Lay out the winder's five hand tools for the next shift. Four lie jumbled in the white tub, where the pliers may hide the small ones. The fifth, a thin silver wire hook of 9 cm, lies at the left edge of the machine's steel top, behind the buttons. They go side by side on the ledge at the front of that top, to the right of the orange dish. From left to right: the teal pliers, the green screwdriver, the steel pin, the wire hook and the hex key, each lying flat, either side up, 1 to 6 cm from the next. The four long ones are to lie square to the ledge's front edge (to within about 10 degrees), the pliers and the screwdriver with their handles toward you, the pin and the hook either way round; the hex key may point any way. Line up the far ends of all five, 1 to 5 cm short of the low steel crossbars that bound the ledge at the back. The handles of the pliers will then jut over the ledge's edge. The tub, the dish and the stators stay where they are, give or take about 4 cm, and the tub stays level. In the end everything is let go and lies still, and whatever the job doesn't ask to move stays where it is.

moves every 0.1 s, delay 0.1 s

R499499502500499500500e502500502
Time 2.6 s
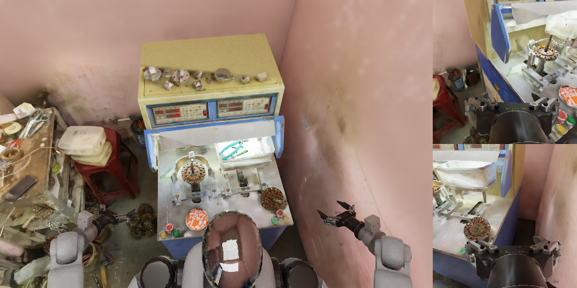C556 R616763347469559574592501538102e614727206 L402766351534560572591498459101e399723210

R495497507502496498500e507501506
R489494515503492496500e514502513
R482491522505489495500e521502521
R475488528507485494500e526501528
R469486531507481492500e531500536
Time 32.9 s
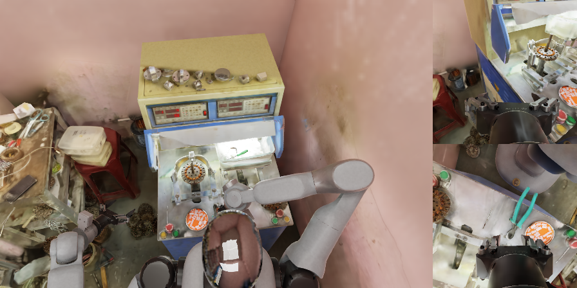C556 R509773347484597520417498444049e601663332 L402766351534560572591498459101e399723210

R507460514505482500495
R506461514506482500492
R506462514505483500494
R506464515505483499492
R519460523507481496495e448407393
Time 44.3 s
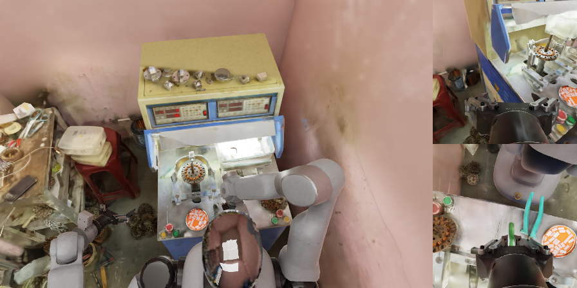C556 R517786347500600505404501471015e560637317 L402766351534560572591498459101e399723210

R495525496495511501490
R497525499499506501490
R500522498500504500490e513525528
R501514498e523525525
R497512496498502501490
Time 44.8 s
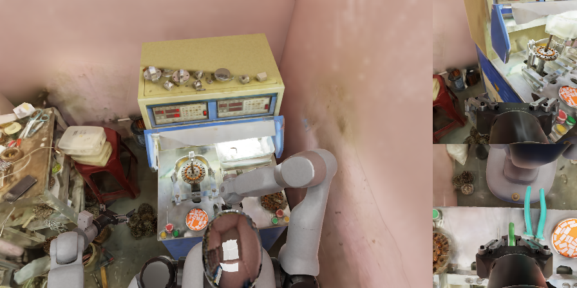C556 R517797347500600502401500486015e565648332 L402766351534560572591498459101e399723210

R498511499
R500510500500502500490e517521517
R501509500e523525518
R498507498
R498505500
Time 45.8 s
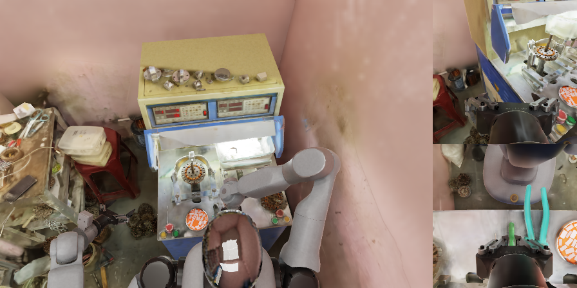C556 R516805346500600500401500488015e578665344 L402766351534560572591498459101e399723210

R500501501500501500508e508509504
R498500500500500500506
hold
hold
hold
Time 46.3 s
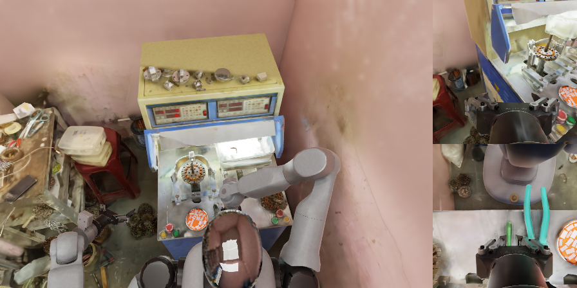C556 R516805346500600500401500489023e580666344 L402766351534560572591498459101e399723210

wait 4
R500488501
R501476501
R501463505504498502500e525485482
R502456507507495503500e531483476
R502449509509492504505
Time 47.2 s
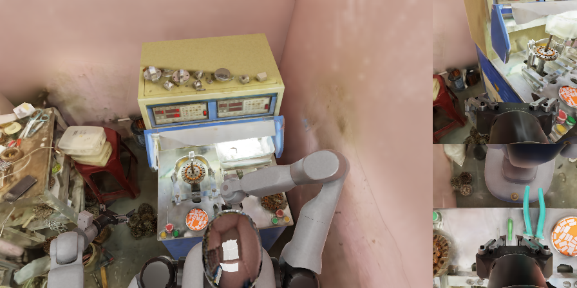C556 R517794347499600503401500487023e586662339 L402766351534560572591498459101e399723210

R504445511510491504505
R505444512511492504506
R505444512511492503500
R504444512511491503505
R503443513512491504500
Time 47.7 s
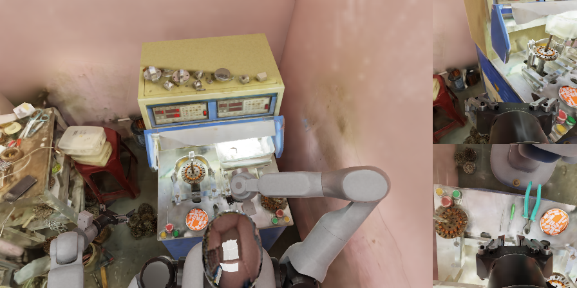C556 R519766353491598520404497472030e602652320 L402766351534560572591498459101e399723210

R504445518512491504506
R504447523513490504500
R504453533511491504500
R503459539508491504500
R503473540504493503500
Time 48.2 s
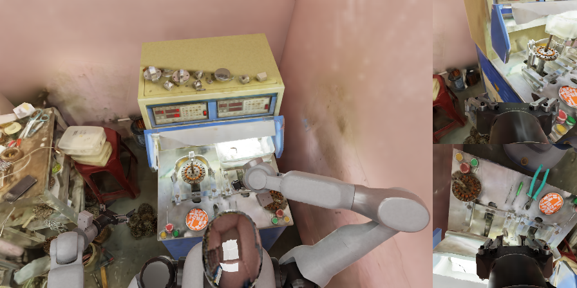C556 R522740366481591537411500454036e615653304 L402766351534560572591498459101e399723210

R502485537501495502500
R501490535500495501500
R501493523
R511494529501499498500e459454470
R509497536501498499500
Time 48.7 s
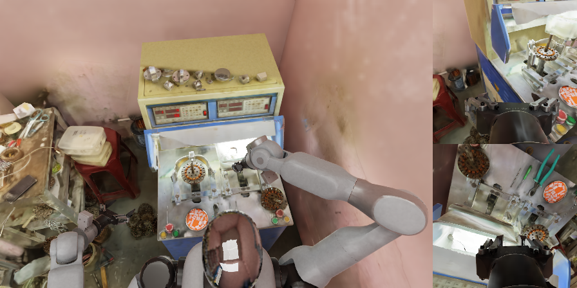C556 R521734381474589536417498445036e609646301 L402766351534560572591498459101e399723210

R507499538501497500500
R505499525
R504502525500498500500e484495509
R502503531500496500500e481496515
R505503537500497500500
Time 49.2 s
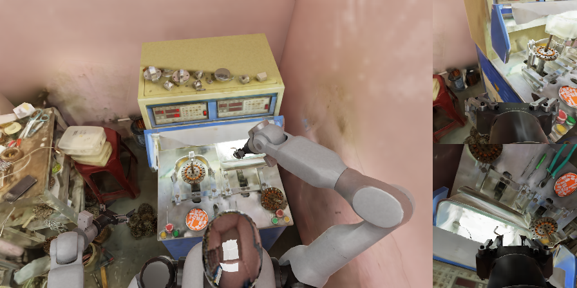C556 R522734396471589536421499439036e598639302 L402766351534560572591498459101e399723210

R503502523
R500508516500499500500e483496508
R498513515501498500500e477493507
R504515516
R504511511
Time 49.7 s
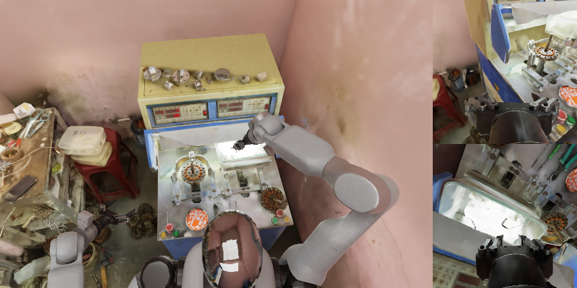C556 R523737408470588536423499436036e590639309 L402766351534560572591498459101e399723210

R501511507500499500500e484495503
R501511505e481493501
R504510504
R503507503
R501506502
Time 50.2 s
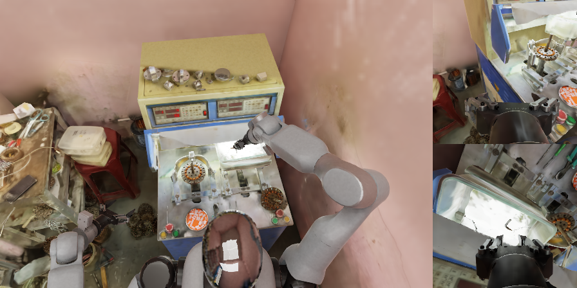C556 R523742411469588536424499436036e585638312 L402766351534560572591498459101e399723210

R502506502e491497500
R502506502e490497500
R502505502
R501505502
R501504501
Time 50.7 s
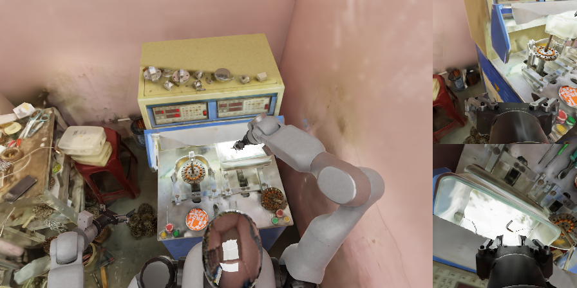C556 R523745412469588536424500435036e582638313 L402766351534560572591498459101e399723210

R502502500
hold
hold
hold
hold
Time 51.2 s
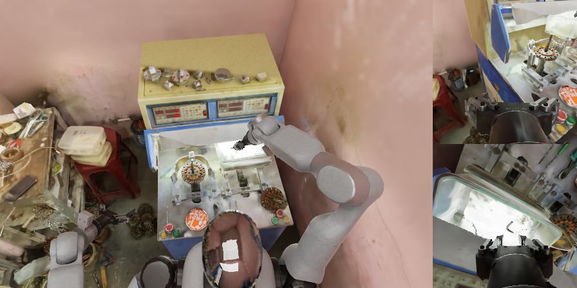C556 R523746412469588536423500436036e582638314 L402766351534560572591498459101e399723210

hold
R499508502501498500500
R498515503501496500500
R499518501499497500500
R500514501
R499510502
R499509502
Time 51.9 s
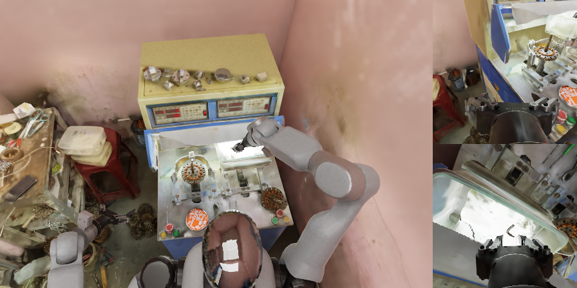C556 R523751414468588535426500433036e583640317 L402766351534560572591498459101e399723210

R499508501
R499507501
R500504501
R500504500
R499504501
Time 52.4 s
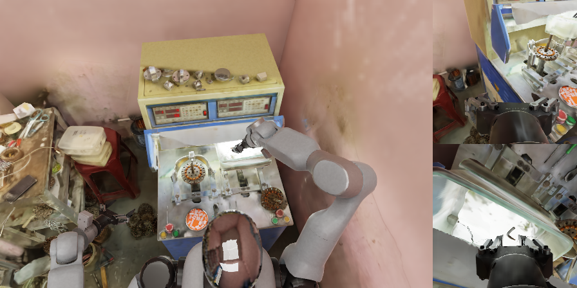C556 R522754414468588535426500433036e582642319 L402766351534560572591498459101e399723210

R499506501
R499505500e505505504
R500503500500500500465e506504503
R499501500500499501464
R499500499500499500476
